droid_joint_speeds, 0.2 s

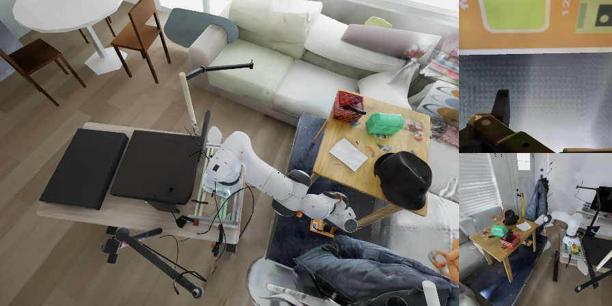R joints -24 94 27 -58 -3 145 -102, 680 1 31, 6 43 -90, -99 16 1, 87. Camera 68 -441 1499, -7 47 -88, 99 15 0

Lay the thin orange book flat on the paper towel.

[0.08, 0.15, -0.01, 0.24, -0.01, -0.06, -0.01, 0.00]
